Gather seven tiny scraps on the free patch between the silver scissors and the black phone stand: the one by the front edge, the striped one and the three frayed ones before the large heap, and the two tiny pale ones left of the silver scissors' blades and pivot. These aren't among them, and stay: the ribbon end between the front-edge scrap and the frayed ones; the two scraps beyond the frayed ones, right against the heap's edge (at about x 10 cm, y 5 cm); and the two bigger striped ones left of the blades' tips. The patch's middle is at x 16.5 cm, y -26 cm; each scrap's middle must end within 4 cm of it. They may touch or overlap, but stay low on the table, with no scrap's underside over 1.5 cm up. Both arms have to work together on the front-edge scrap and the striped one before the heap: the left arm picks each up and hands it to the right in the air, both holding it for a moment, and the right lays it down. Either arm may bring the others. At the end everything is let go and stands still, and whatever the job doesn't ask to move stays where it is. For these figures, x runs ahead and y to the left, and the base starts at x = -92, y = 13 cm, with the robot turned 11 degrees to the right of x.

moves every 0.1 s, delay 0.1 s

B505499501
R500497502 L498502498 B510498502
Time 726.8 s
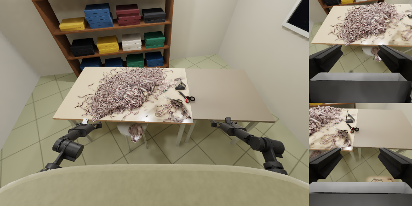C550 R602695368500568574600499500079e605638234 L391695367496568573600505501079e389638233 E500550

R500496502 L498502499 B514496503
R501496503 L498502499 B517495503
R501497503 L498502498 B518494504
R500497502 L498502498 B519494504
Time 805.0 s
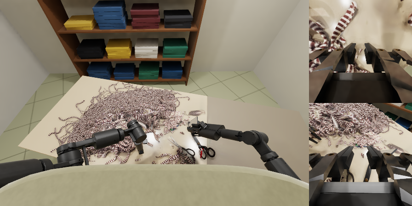C550 R554693360452570553574500567032e623631248 L472730338502600501525501403021e424614292 E500550

hold
hold
hold
hold
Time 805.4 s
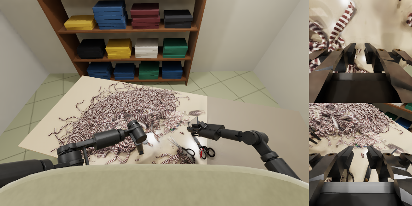C550 R554693360452570553574500567032e623631248 L473730337502600501525500403021e424615292 E500550

hold
hold
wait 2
L500501499500505500500
L500501499500510500500
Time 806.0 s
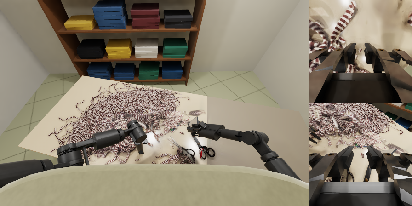C550 R554693360452570553574500567032e623631248 L473730337502600501523501403021e424615292 E500550

L500501499500514500500
L500501499500516500500e505502496
L500501499500517500500e505503494
L499502498500517500500
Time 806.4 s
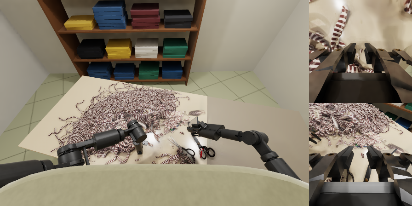C550 R554693360452570553574500567032e623631248 L473730337503600501501501400021e424615291 E500550

L500502498500517500500
L500501499500517501500
L500501499500515501500
L499501500500513500500
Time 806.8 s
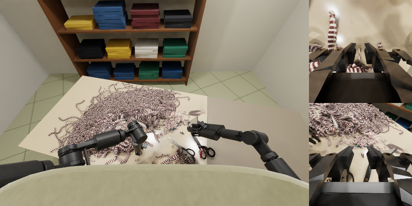C550 R554693360452570553574500567032e623631248 L472731336501600500475500403021e425615291 E500550

L500503500500507499500
L500504500e505502495
L500503500e507502495
L501503499
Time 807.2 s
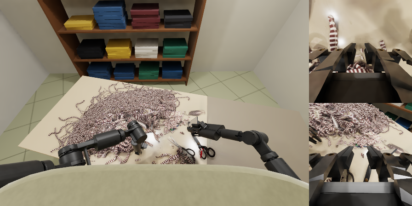C550 R554693360452570553574500567032e623631248 L472732336502600500467501406021e425615291 E500550

L501503500
L500504500
L500504500
L500503500
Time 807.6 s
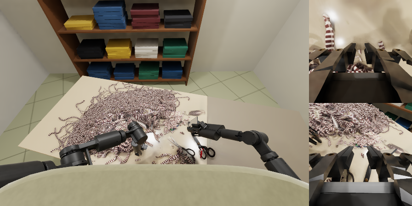C550 R554693360452570553574500567032e623631248 L472733335502600500467500406021e427615290 E500550

L500502500
L500502500
L500503500
L500502500
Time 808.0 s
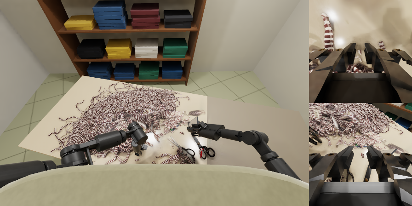C550 R554693360452570553574500567032e623631248 L472734335502600500467500406021e427615290 E500550

L500500500
hold
hold
hold
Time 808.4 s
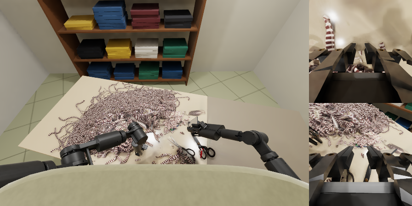C550 R554693360452570553574500567032e623631248 L473734336503600500467501406022e427615290 E500550

hold
L499500501
L498499501
L498500501
L498502500
hold
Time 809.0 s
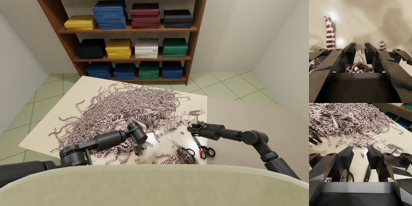C550 R554693360452570553574500567032e623631248 L472734336503600500467501406022e427615290 E500550

hold
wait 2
L500500500500500500495
L501500500500500500495
L500501500500500500494
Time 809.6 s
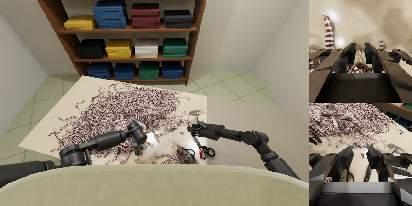C550 R554693360452570553574500567032e623631248 L472734336502600500467501406019e427615290 E500550

L500501500500500500494
L500501500500500500495
L501500501500500500495
hold
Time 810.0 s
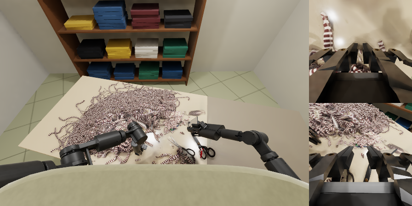C550 R554693360452570553574500567032e623631248 L472734335502600499467500406012e427615290 E500550

hold
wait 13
L501500501
hold
hold
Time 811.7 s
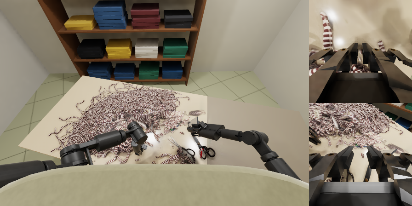C550 R554693360452570553574500567032e623631248 L472734335502600499467500406010e427615290 E500550

hold
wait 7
L500500500500500500495
L500500500500500500495
L500500500500500500495
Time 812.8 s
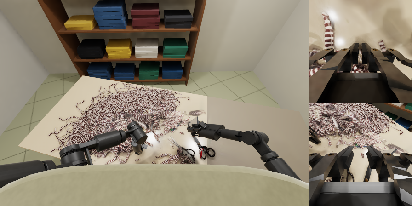C550 R554693360452570553574500567032e623631248 L472734336502600500467500406007e427615290 E500550

L500501500500500500495
L500501500500500500495
L500500500500500500508
hold
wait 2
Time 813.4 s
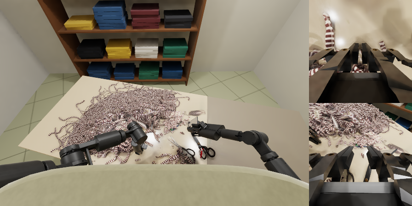C550 R554693360452570553574500567032e623631248 L472734336502600500467501406007e427615290 E500550

hold
L500500500
L500499500
L500493500
L500487500
L503477501
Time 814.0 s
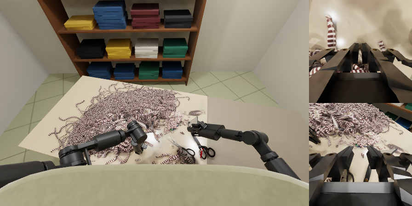C550 R554693360452570553574500567032e623631248 L472731336503600500467501406007e426616290 E500550

L506470502
L508474504
L509481505
L506490503
